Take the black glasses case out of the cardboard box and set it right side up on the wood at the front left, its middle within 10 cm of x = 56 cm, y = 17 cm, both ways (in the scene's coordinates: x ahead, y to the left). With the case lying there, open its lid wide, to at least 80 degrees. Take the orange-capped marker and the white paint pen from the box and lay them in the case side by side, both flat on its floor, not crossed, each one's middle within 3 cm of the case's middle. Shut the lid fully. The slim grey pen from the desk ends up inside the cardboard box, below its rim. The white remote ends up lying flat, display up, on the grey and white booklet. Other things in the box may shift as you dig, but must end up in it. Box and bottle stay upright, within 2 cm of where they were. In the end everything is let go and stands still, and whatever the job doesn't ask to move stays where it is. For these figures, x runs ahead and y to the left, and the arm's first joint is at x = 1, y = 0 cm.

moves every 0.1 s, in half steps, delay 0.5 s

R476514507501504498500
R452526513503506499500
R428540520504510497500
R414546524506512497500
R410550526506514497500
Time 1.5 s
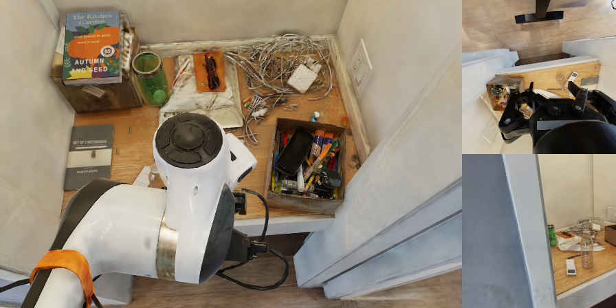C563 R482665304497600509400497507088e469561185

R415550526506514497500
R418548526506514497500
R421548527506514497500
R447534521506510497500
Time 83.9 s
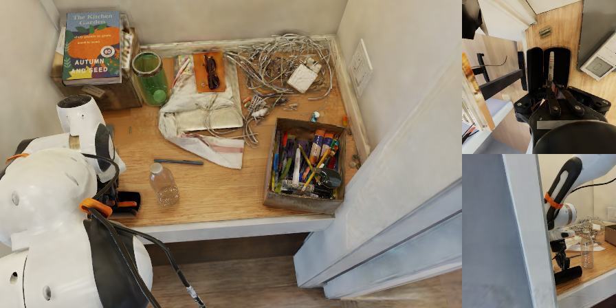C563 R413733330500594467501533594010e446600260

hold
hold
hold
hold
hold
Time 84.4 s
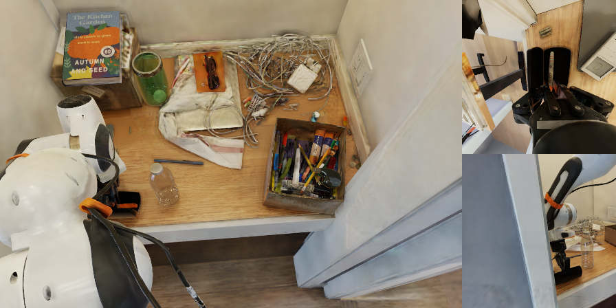C563 R413733330500594467501533594016e446600260

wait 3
R501496503
R500490504
R500474509
R500460512
R505436512498498499500
R508418511496496500500
R514388512496492500500
R521368516496488500500
R525354516496486498506
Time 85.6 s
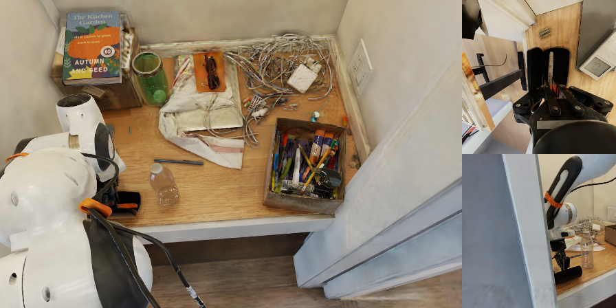C563 R412731331500595468501532595016e446599259

R529348518496484498506
R538352518496482498506
R547356519496480498500
R566378520498476499500
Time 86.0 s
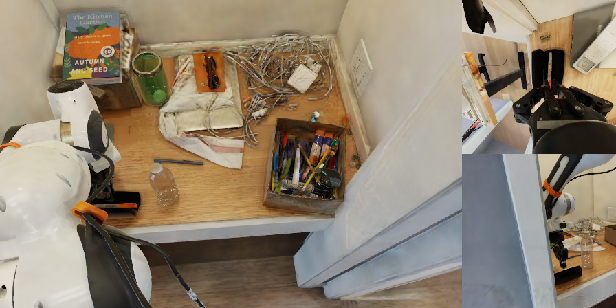C563 R413715333500595468499532595017e448593255

R582398522502470501500
R596428521503464504500
R602450517504460505500
R588470510505464503500
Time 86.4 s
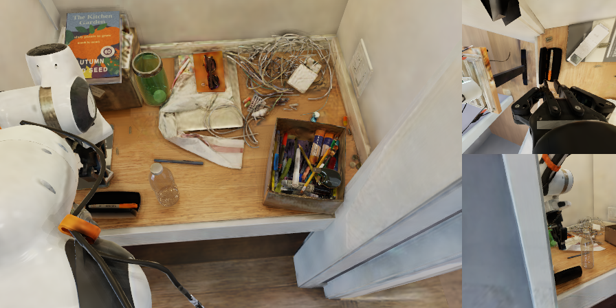C563 R416694336502595469494531595024e450587251

R589486503505464503500
R589494503509464505500
R595500506509462505500
R602500506511462504500
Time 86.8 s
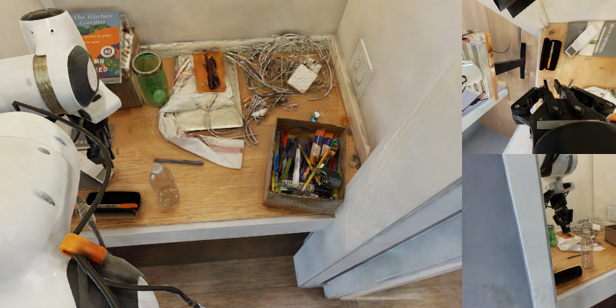C563 R427680340504596473480528594024e454582247

R604500507511462504500
R604500507511462504500
R604500507511462504500
R604502507511460504500
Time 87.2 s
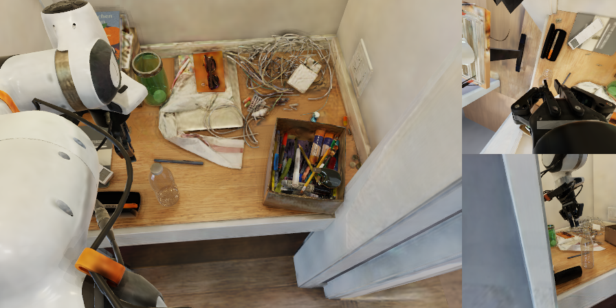C563 R440678341506597477464524590024e458579244

R601502507511460504500
R601506507511460504500
R602508510511460504500
R599510511511462504500
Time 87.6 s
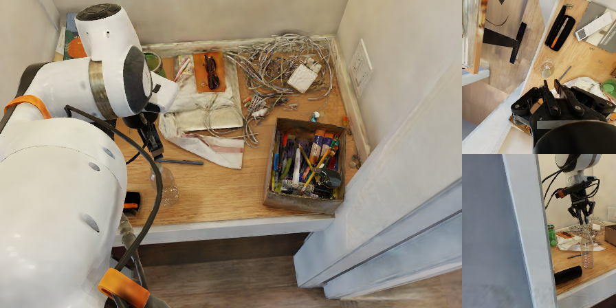C563 R457679343506599485448516584024e463576240

R599512511504464505500
R596514512500468504500
R595518518497470505500
R565516519499478506500
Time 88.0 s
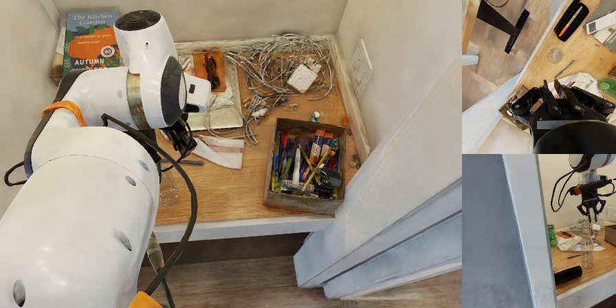C563 R471680345505600492433510574024e467574237

R564522528496478507500
R569528533496476507500
R582532538495472509500
R566528534496480507500
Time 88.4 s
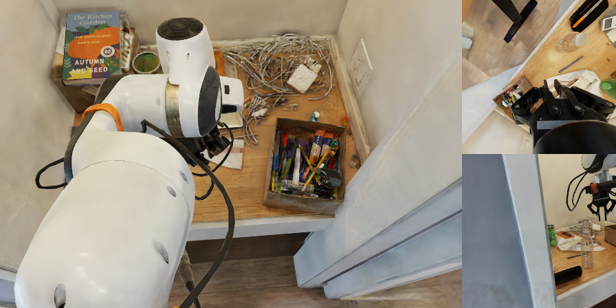C563 R485681344505600493424508565024e471574237

R569530536493480508500
R572530535493476508500
R581532535491474509500
R563526530492480507500
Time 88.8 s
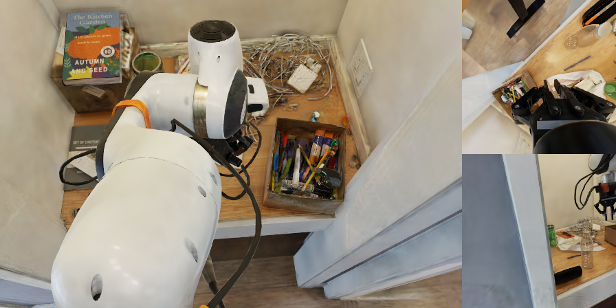C563 R495683345503600492418507557024e474576239

R568528530491480509500
R572530530491476509500
R582534534492474510500
R564528528493480508500
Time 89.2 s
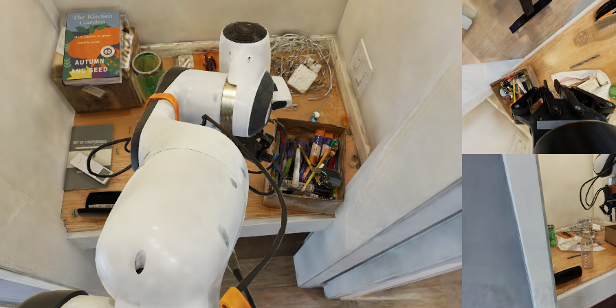C563 R505687348502600491413506549024e478580244

R569534529492480510500
R570536529491476509500
R580540533492474511500
R563534530492480510500
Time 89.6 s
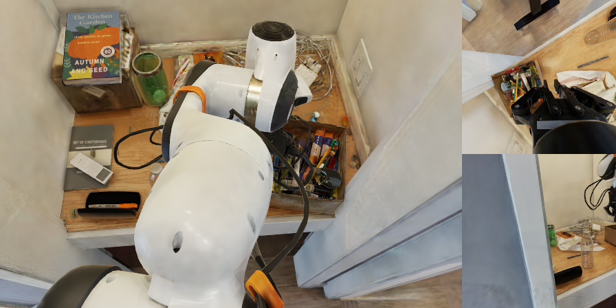C563 R517691350500599489408505539024e483585249

R560548528491482509500
R553554529491484509500
R549558527491486509500
R546558525491488509500
